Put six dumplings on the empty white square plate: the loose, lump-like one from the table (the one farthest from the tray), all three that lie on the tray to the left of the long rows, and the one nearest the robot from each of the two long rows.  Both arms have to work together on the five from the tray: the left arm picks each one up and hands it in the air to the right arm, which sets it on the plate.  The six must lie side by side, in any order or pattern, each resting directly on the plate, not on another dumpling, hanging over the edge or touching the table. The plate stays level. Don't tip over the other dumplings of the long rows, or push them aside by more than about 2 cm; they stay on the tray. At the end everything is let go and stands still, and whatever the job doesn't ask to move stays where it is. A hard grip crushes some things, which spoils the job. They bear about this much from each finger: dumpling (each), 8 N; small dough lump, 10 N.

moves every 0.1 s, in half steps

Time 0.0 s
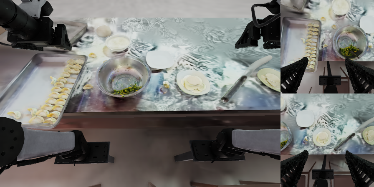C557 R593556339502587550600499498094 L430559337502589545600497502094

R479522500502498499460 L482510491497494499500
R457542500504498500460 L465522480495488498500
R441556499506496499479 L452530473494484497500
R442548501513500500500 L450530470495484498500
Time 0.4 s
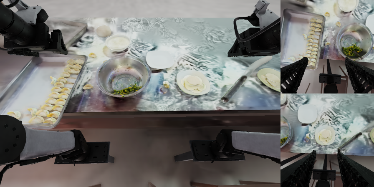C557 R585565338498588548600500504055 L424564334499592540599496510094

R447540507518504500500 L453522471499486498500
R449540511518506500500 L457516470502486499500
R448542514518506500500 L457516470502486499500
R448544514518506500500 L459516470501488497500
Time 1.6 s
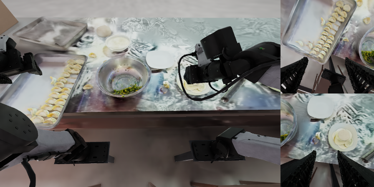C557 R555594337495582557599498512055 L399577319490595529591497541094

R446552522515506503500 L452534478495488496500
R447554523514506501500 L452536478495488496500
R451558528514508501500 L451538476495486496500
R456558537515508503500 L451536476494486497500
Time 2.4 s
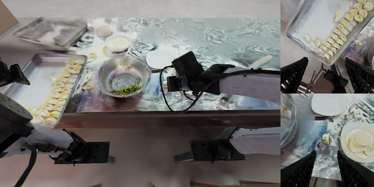C557 R541612343494579561599498512055 L385585312488597522583497555094

R491528530507504501500 L476520484495494498500
R495528525506504499500 L478520484494494497500
R498522522506504499500 L484520486495496496500
R500520518506502499500 L486516487496496497500
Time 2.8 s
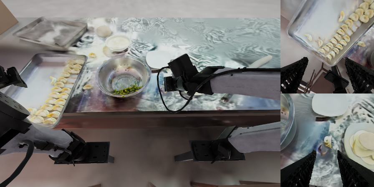C557 R539616346493578562599499512055 L382587310488597520581498558094

R502518517 L487514489
R503520514 L490514489496498497500
R504520516 L490516489495496496500
R505520513 L490518489495496496500
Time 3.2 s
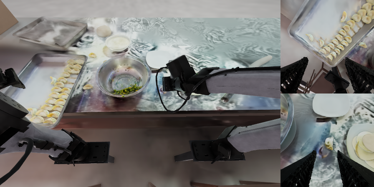C557 R538618347493577563599500512055 L380588310488597520580498560094

R509516509 L493514490
R510510506 L496510493
R512508505 L499508494
R513508502 L501510493
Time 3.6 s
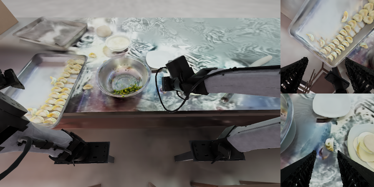C557 R537618348493577564599500512055 L379588309488597519580498560094

R513510502 L501508493
R513510502 L501508493
R513508502 L502508495
R508506503 L503508496
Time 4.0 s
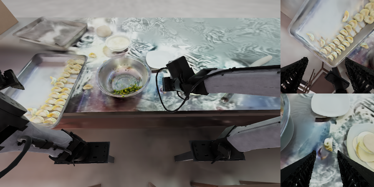C557 R539619348494577564599499511055 L379589309488597519579498561094

R505502502 L503506496
L504502498
hold
hold
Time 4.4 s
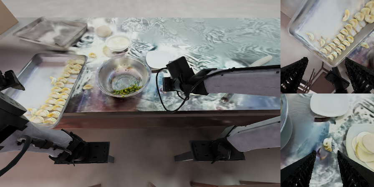C557 R539619348495577564599498511055 L379590309489598519579498561094

hold
hold
R499518512500504500500
R499532523500506500500
R498540530500508500500
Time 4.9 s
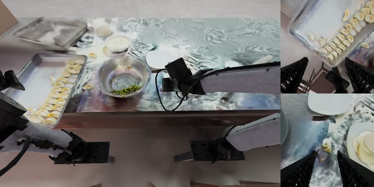C557 R540623350497578563599496510055 L379590309489598519579498561094

R497522524501506502500
R492508527505506504500
R490502528505504506500
R490504528505504506500
